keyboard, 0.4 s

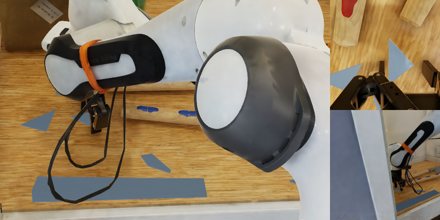R -30 855 674, 1 100 -1, 40 -1 -92, 59. Camera 870, 11 77 63, 99 -14 0

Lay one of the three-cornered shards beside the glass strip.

> f8 x1
